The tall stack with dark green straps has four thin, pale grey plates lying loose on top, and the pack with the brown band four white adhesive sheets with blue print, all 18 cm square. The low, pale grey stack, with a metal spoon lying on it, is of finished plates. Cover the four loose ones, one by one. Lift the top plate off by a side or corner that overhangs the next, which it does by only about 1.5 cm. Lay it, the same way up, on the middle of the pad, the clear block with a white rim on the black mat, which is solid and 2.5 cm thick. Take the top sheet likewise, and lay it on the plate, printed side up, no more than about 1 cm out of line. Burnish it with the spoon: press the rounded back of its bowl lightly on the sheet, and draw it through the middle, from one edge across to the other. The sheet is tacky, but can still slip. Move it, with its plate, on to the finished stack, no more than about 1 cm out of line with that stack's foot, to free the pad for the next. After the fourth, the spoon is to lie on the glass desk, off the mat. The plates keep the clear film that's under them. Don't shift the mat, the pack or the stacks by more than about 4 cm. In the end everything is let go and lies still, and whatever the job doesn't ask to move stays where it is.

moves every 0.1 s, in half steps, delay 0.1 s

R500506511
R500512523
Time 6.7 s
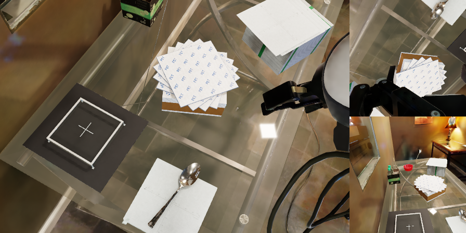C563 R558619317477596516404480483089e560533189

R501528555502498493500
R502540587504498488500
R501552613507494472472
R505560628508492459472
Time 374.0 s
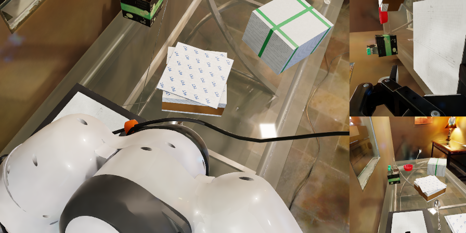C563 R441681322545530584485595474085e499583272

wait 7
R497494491
R491488482
R492478473
R496470467
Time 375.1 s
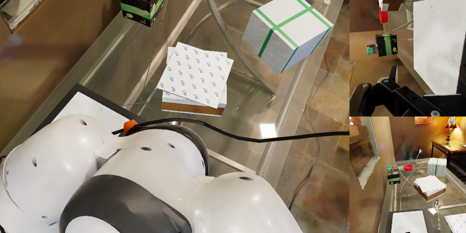C563 R440680321545530584485595474086e499583272

R520466473
R545462483499498498500
R589460505499498498469
R626456524499496498469
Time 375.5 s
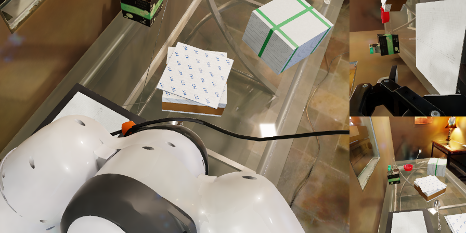C563 R441677318545529584485596475085e501581272

R656454540499494498460
R670458546499492498460
R674460549499490498463
R672458545501486497473
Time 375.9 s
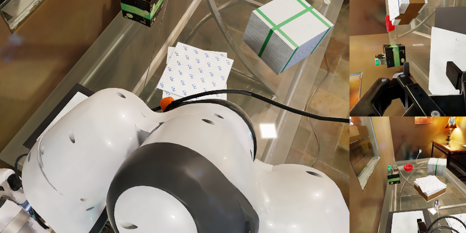C563 R460673325546529584486596475050e513571275

R669460542502484499482
R668460540504482499491
R669464535503484497500
R671468530503484497500
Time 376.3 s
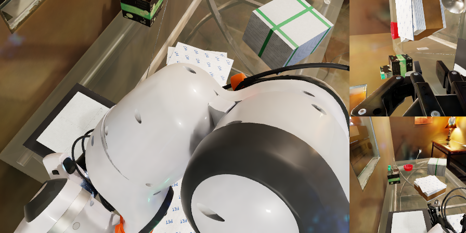C563 R484670333542527586487596476028e529558274

R673480523503486497500
R675488518503488497500
R667502508501490497500
R658514501501490497500
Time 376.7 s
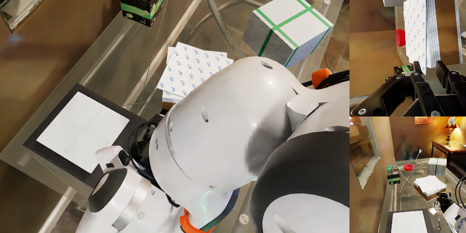C563 R512669339537525589490597478028e542548268

R634522499499492498500
R618526501
R591524509
R572522516
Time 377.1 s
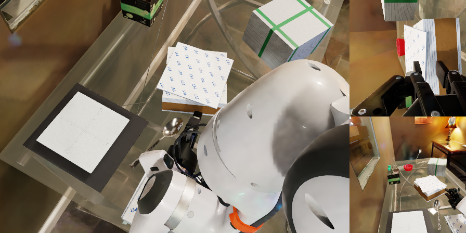C563 R528673340535523591492597478028e548546267

R549516518
R534514517
R521512509
R514510508
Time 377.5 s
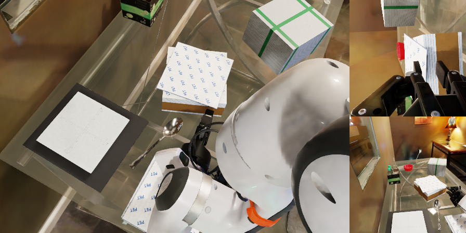C563 R535675343534523591492597479028e550547267

R513508506
R512508504
R512508504
R512508504
R510506505
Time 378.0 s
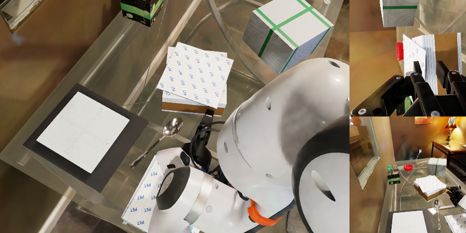C563 R535676343534524591492597478028e551547268

R508500504
R503498503
R500496500
R500494500
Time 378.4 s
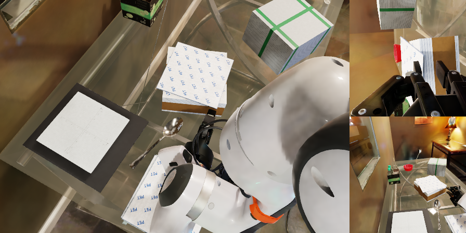C563 R536677343535525590491597477028e551547268

R499494498
R499494498
R499494498
R499496498
R499498498
hold
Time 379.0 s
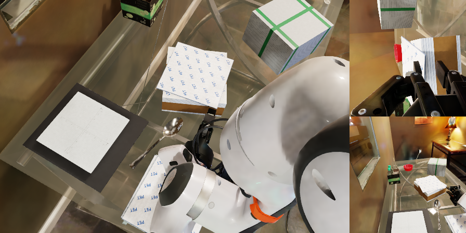C563 R536676344535525591491597477028e551547267

R500500496
R500500496
hold
hold
hold
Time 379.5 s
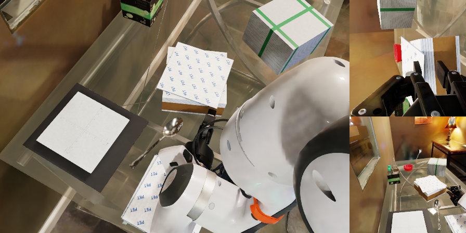C563 R536676343534525591491597477028e551546267

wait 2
R505502513
R510506526
R513510540
R515514552
R514520550
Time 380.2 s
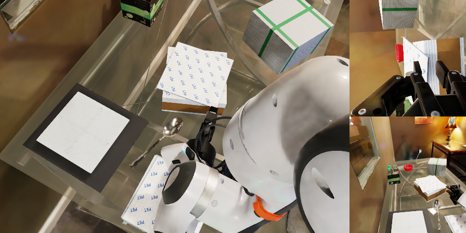C563 R538675347534523591492597478028e551547267

R512524545
R508526533
R505528524
R502528516
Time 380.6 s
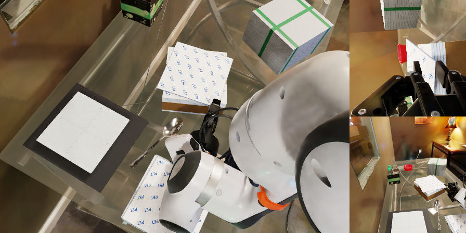C563 R540675351534523591491597479028e552547268

R500526513
R500526513
R500524511
R502524510497502499484
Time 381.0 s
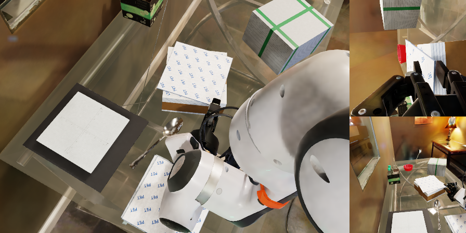C563 R540676352534523591491597479028e552548269

R502522510497502499484
R503516508497502497486
R504508505
hold
